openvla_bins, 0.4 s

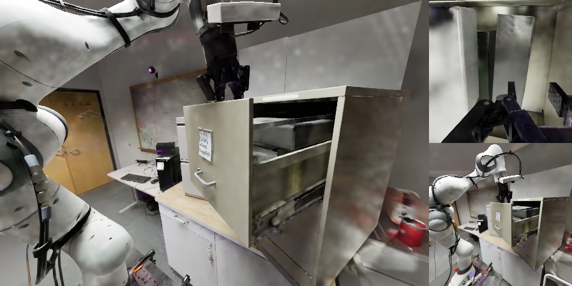R 44 -85 360, 24 91 35, -83 38 -41, 44. Camera 730, -5 -97 -23

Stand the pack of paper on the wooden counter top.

155 144 158 132 127 148 128
